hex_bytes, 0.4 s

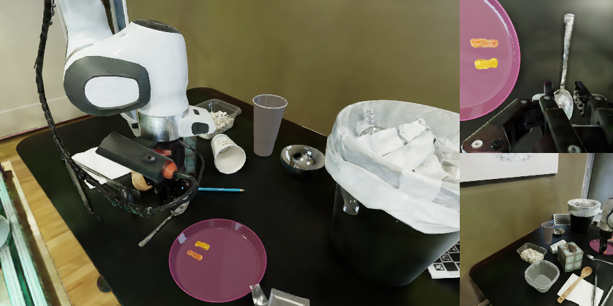R -111 422 448, -2 100 -1, -87 -2 49, 28. Camera 492, 2 55 83, 100 -4 0

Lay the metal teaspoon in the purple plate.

7F882C88B7FC7F17FEAFF
